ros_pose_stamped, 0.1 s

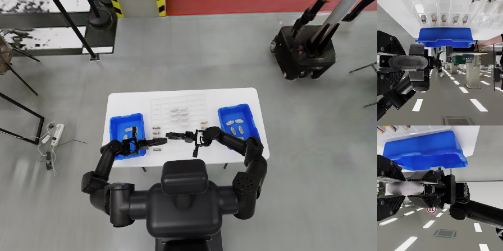R 394 94 184, 12 99 -1, 0 1 100, 22. L 363 112 184, 14 -99 0, 0 0 100, 22. Camera 6 -22 1328, 37 -2 -93, -5 -100 0
right_pose: {position: {x: 0.3943, y: 0.0939, z: 0.1843}, orientation: {x: 0.043, y: 0.708, z: 0.704, w: 0.042}}
right_gripper: {position: 0.0219}
left_pose: {position: {x: 0.3630, y: 0.1123, z: 0.1844}, orientation: {x: 0.707, y: 0.053, z: 0.050, w: 0.704}}
left_gripper: {position: 0.0219}

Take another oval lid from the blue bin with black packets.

right_pose: {position: {x: 0.3942, y: 0.0938, z: 0.1846}, orientation: {x: 0.043, y: 0.707, z: 0.704, w: 0.042}}
right_gripper: {position: 0.0000}
left_pose: {position: {x: 0.3639, y: 0.1136, z: 0.1847}, orientation: {x: 0.707, y: 0.053, z: 0.051, w: 0.703}}
left_gripper: {position: 0.0109}
